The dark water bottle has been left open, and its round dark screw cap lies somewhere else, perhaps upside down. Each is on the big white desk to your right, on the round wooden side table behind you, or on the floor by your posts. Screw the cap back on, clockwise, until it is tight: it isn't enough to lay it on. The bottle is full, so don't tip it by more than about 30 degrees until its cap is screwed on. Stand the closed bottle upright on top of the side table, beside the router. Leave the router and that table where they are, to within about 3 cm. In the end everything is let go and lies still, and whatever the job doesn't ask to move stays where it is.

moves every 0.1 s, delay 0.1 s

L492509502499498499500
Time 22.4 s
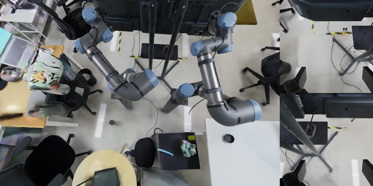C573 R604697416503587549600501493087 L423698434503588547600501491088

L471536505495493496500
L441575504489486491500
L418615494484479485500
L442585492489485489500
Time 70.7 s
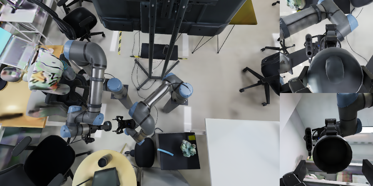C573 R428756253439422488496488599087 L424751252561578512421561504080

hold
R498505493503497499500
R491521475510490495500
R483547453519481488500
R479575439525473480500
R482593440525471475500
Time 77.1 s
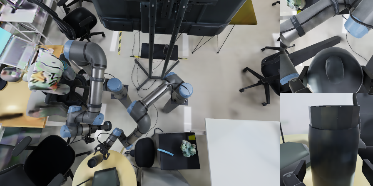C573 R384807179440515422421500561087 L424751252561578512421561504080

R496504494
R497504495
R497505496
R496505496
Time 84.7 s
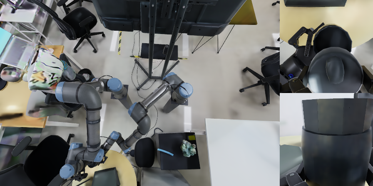C573 R379809173440515422421500561082 L381781184500600500402500479080

R500502500 L504506486
R500502501 L503504490
R500502500 L503504491
R500502500 L503505491
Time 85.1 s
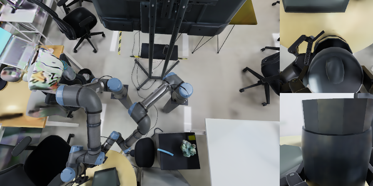C573 R379809173440515422421500561082 L382782181500600500402500479080

R500502500 L503505490
R500502500 L502507494
R500502500 L501508496
R500502501 L501509497
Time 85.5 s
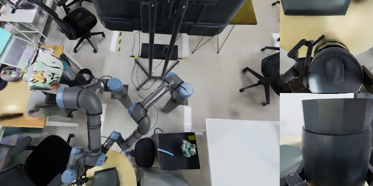C573 R379809173440515422421500561082 L382785178500600500402500479080

R500502501 L501507497
R500502500 L501507498
R500502500 L500507500
R500502500 L499508501
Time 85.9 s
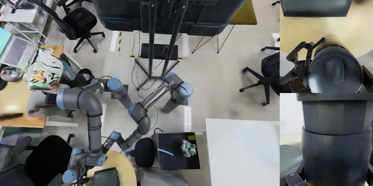C573 R379809173440515422421500561082 L383787177500600499402500479080

R500502500 L499507501
R500502500 L499507501
R500502500 L499506501
R500502500 L500504501
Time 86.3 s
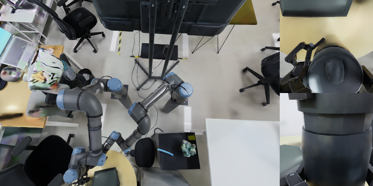C573 R379809173440515422421500561082 L383789177500600499402500479080

R500502500 L500504501
R500502500 L500504501
R500502500 L499504501
R500502500 L499505501
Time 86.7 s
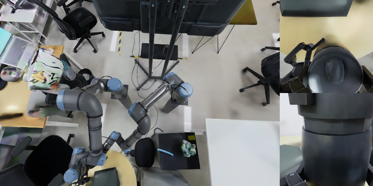C573 R379809173440515422421500561082 L383789177500600499402500479080

R500502500 L500504501
R500502500 L500505501
R500502500 L500504501
R500502500 L500504501
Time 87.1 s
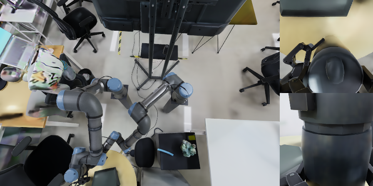C573 R379809173440515422421500561082 L383790177500600499402500479080

R500502500 L500504501
R500502500 L500504501
R500502500 L500504501
R500502500 L500504501
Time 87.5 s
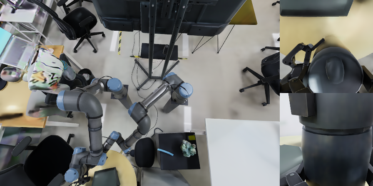C573 R379809173440515422421500561082 L383791177500600499402500479080

R500502500 L500505501
R500502500 L500504501
R500502500 L500504501
R500502500 L500504502
R500502500 L500503502
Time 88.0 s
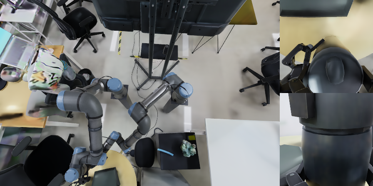C573 R379809173440515422421500561082 L383791177500600499402500479080

R500502501 L500503502
R500502501 L500503502
R501502500 L500503502
R501502500 L500503502
R500502500 L500503502
R500502500 L500503501
R500502500 L500503501
R500502500 L500503501
R500502500 L500503502
R500502500 L500503502501519500490
R501502500 L500503502501537500490
R501502500 L500503501501552500490
R500502500 L500503501501551500490
R500502500 L500501501500533500490
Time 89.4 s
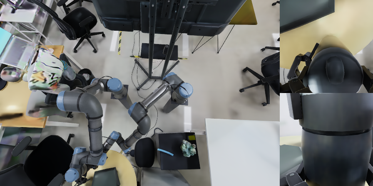C573 R379809173440515422421500561082 L383792177500600500407500536080

R500502500 L500500501500514500490
R500502500
R500502500
R500502500
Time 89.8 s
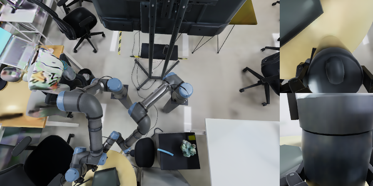C573 R379809173440515422421500561082 L383792177500600500409500542080

R500502500
R500502500
R500502500
R500502500
R500502500
R500502500
R500502500
R500502500
R500502500 L500500500
R500502500 L500501500
R500502500 L500501500500517500490
R500502500 L500501500500535500490
R500502500 L500501500500549500490
R500502500 L500500500500548500490
R500502500 L500500500500548500490
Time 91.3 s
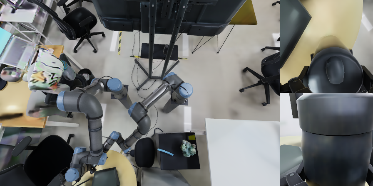C573 R379809173440515422421500561082 L383793177500600500440500580080

R500502500 L501500500500548500490
R500502500 L501500500500548500490
R500502500 L501500500500547500490
R500502500 L500499500500542500490
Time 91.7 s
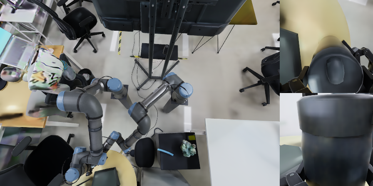C573 R379809173440515422421500561082 L383793178500600500496500600080

R500502500 L500499500500536500490
R500502500 L500499500500532500490
R500502500 L501499499500532500490
R500502500 L501499499500532500490
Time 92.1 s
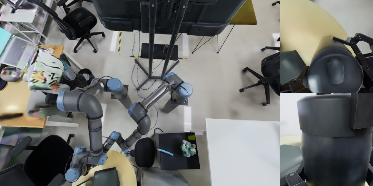C573 R379809173440515422421500561082 L383793178500600500538500592080

R500502500 L500499499500532500490
R501502500 L500499500500532500490
L500499500500532500477
R501501499 L500500500500520500477
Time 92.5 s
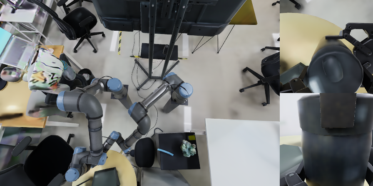C573 R379810173439515422421500561083 L383793177500600500571500570078

R501500498 L500500501500509500477
R501500498
R501500499
R501500498
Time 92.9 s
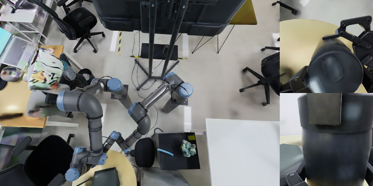C573 R379810173439515422421500561082 L383793177500600500577500564078

R501500498
R501500499
R501500499
R501500499
R501500499
R501500499
R501500499
R501500499
R501500499500500500514 L501500501500500500514
R501500499500500500505 L501500501500500500510
R501500499500500500505 L501500501500500500510
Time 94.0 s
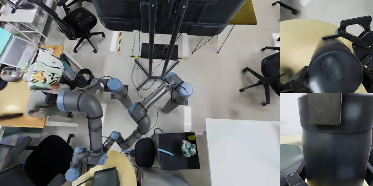C573 R379810173439515422421500561086 L383793177500600500577500564084

R501499499 L500499501500500500507
hold
hold
R500497499
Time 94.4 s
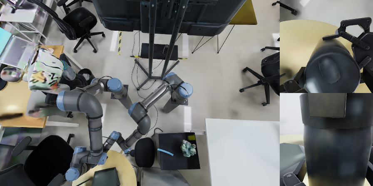C573 R379810173439515422421500561087 L383793178500600500577500564088

R500497499
R500497499
R500498500
hold
R502499505 L500496500
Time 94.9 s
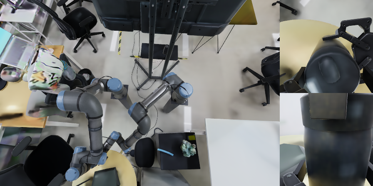C573 R379810173439515422421500561087 L383793177500600500577500564088

R504499509 L500491500
R507498513 L500487500
R509497514 L500485499
R507498510 L500490499
